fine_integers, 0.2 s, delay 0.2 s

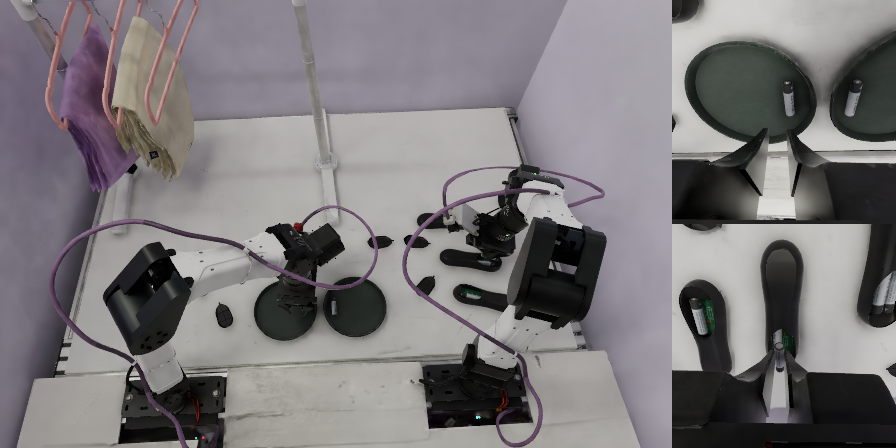R 270 -382 54, 4 29 -96, 98 -21 -2, 9. L 166 52 48, 11 3 -99, -12 -99 -5, 21. Camera -166 -26 967, 50 -1 -86, -5 -100 -1
27000,-38194,5352,-22762,-18345,-3169,929,16606,5160,4828,-30897,1856,-1706,2123

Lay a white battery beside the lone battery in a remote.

27650,-38078,6137,-22457,-18599,-3834,0,17378,4197,5684,-31301,287,-2624,2174
